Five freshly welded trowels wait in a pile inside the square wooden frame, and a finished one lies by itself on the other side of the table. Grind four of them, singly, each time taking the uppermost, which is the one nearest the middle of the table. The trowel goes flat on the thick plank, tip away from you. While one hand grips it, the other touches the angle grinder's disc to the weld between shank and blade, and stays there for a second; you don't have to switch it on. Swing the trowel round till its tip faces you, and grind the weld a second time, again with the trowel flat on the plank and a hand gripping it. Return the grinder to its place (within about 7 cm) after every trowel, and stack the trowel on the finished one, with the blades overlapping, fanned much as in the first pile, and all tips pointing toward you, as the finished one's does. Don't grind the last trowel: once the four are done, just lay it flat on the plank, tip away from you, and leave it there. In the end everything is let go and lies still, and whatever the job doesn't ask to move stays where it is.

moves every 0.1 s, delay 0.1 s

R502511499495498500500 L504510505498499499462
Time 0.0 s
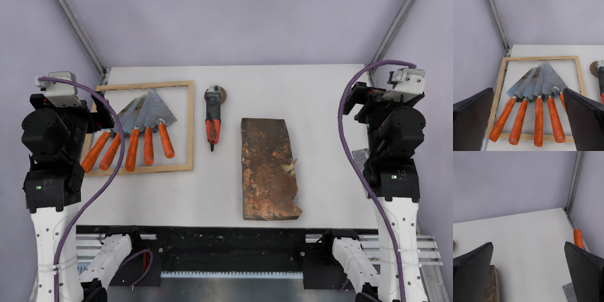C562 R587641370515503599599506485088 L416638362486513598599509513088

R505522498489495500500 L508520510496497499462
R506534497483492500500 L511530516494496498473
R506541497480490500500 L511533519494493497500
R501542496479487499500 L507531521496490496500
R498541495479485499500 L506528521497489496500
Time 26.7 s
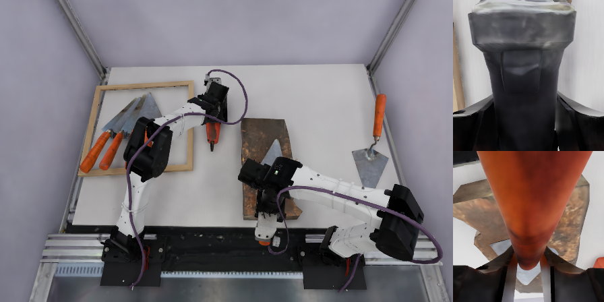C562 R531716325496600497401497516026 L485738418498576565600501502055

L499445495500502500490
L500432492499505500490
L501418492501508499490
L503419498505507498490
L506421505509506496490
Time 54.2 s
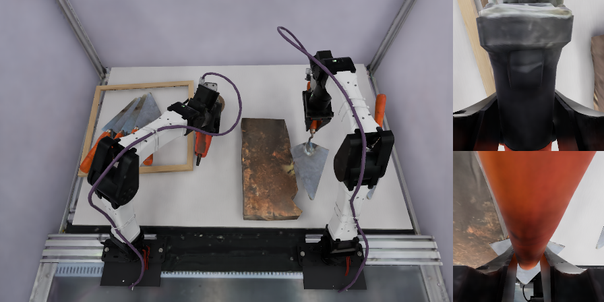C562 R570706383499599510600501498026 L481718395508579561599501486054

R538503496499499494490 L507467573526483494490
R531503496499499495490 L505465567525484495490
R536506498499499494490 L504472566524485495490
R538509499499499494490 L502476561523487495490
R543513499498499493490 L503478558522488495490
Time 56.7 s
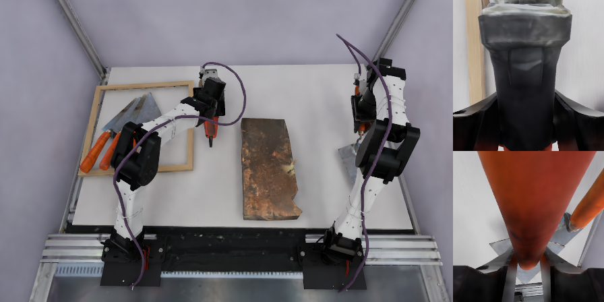C562 R614719389510599511599491494026 L483723418497566575600500504054

R509507500497500497490 L504493505504500498490
R509507499497500497490 L504493505504500497490
R508507498497500497490 L504493505504500497490
R506504498498500497490 L504493505504500497490
R504501498 L504493505504500497490
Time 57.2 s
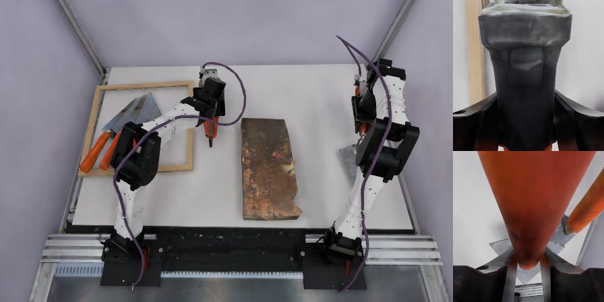C562 R615721389511599509599489495026 L483723418497566575600500504054

L504493505504500498490
L504493506504500498490
L504493506504500498490
L504493506504500497490
L503493506504500497490
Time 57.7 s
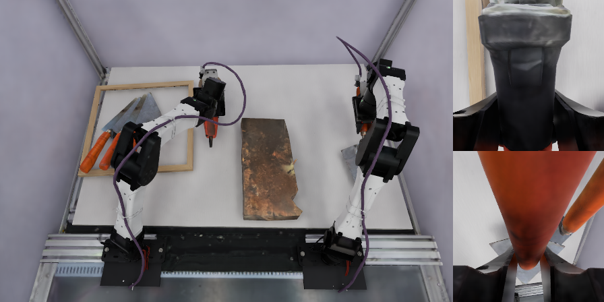C562 R617721389513599509599487495026 L483723418497566575600500504054

R498500499 L504493506504500498490
R498500499 L503493506504500498490
R498500498 L503493506504500498490
R498500498 L503493506504500497490
R498500498 L504493506504500497490
L504493506504500498490
R499498501 L504493506504500498490
R499497501 L504493506504500498490
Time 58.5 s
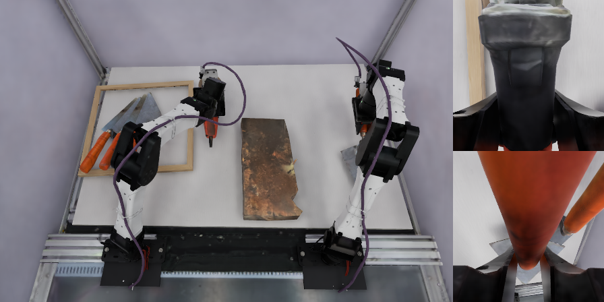C562 R616722388513599508599488495026 L483723418497566575600500504054

R500497501 L504493506504500497490
R500501501 L504502506501500497490
R500505501 L504512506499500497490
R500508502 L505520506497500497490
R500509502 L506525506496500497490
R501508503 L507530505495500497490
R501506503 L507530505495500497490
R500507502500500501490 L507534505494501497490
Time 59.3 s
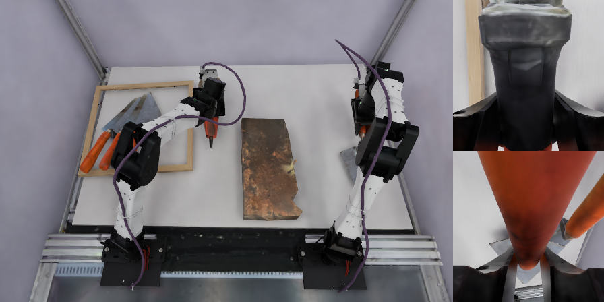C562 R616724389513599509599487495026 L483723418497566575600500504054

R500508501 L507537505493501498490
R500509501 L507540505493501498490
R500511501 L506540506492501498490
R500512501 L506540506492501498490
R500514501 L506537506493501498490
